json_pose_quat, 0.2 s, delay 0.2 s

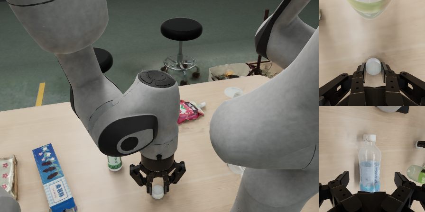R 217 -343 100, 0 47 -88, -1 88 47, 85. L 166 -74 35, 1 0 -100, -16 -99 0, 28. Camera -247 22 629, 76 -19 -62, -24 -97 0
{"right": {"position": [0.217, -0.343, 0.100], "rotation": [0.003, -0.004, 0.970, 0.243], "gripper": 0.085}, "left": {"position": [0.166, -0.074, 0.035], "rotation": [0.001, 0.997, -0.079, 0.003], "gripper": 0.028}}

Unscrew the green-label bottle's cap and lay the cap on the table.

{"right": {"position": [0.215, -0.319, 0.043], "rotation": [-0.003, -0.008, 0.970, 0.244]}, "left": {"position": [0.166, -0.076, 0.032], "rotation": [0.001, 0.997, -0.079, 0.000], "gripper": 0.052}}
